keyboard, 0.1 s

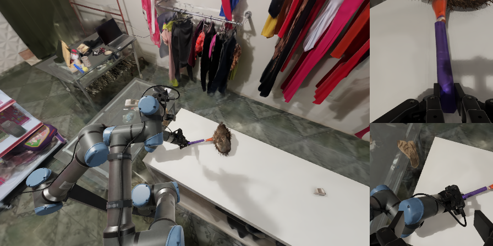R -120 737 562, 7 88 47, 98 2 -17, 88. L 26 1138 620, 74 67 10, 14 0 -99, 20. Camera 1163, 0 81 58, 100 0 0

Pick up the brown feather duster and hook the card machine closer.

L> f1 x20
